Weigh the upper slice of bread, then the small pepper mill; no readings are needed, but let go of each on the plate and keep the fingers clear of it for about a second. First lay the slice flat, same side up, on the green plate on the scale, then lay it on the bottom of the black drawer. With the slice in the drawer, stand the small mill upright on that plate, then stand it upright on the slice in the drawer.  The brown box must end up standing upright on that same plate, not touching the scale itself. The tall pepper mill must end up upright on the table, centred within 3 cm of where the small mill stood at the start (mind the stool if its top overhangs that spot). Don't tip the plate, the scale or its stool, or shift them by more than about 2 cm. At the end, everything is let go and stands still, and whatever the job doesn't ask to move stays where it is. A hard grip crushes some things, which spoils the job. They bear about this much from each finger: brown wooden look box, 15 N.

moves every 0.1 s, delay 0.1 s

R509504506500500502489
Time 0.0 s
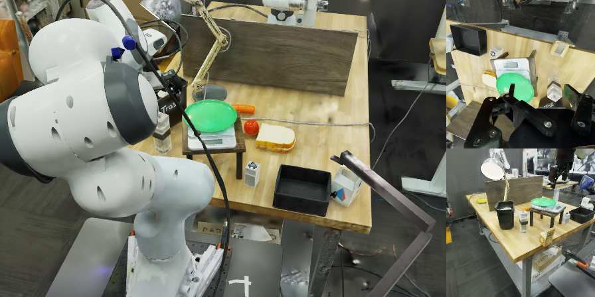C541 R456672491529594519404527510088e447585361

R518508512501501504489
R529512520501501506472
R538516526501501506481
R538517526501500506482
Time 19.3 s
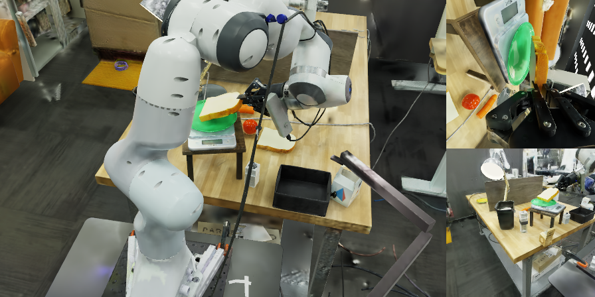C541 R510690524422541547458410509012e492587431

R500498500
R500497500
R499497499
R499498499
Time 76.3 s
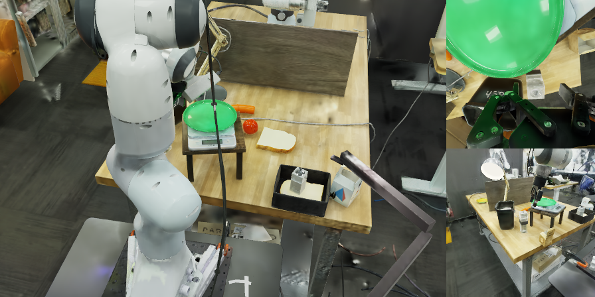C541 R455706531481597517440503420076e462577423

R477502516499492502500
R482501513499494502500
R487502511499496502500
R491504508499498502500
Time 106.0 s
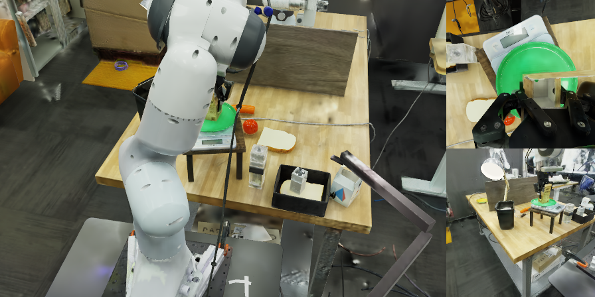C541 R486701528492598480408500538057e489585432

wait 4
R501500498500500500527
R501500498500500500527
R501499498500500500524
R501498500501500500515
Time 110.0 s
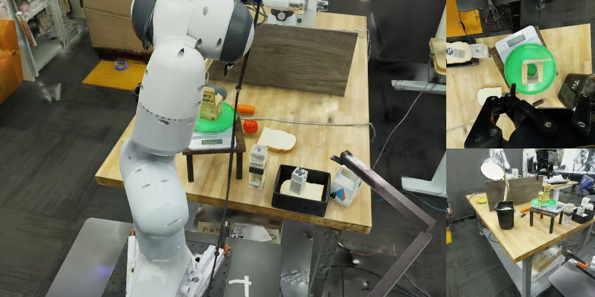C541 R489674533491598481407499538084e483582429

hold
hold
hold
hold
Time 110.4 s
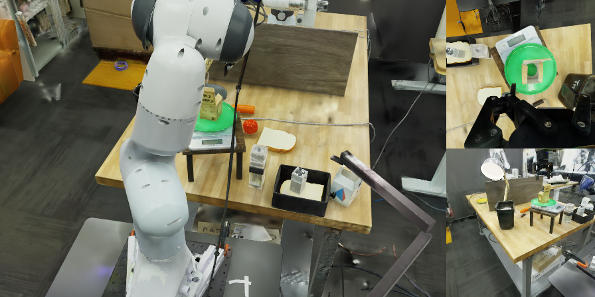C541 R489674533491598481407499538084e483582429

done
